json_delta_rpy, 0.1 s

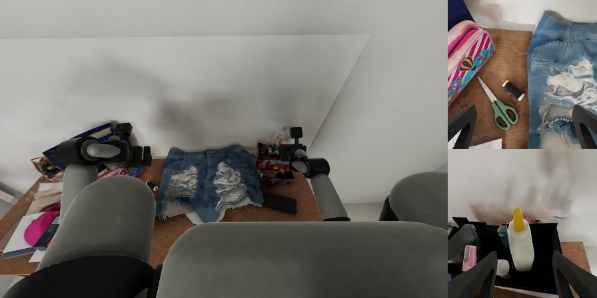R 573 -222 147, 86 3 -50, 3 -100 -1, 51. L 433 375 236, 58 8 -81, 13 -99 -1, 89. Base. Camera 62 60 674, 69 0 -72, 0 -100 -1

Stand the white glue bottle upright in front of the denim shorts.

{"right": {"grip": 0.58}}
